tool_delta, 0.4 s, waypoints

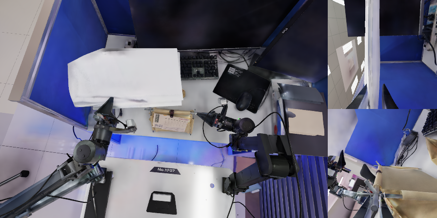R 162 743 206, -94 -3 33, 12 90 43, 8. L -172 569 202, 18 1 98, -2 100 -1, 19. Camera 906, 1 96 30, 100 -1 0

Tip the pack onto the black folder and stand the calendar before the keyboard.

R495512500500501500492 L500500500500500500482
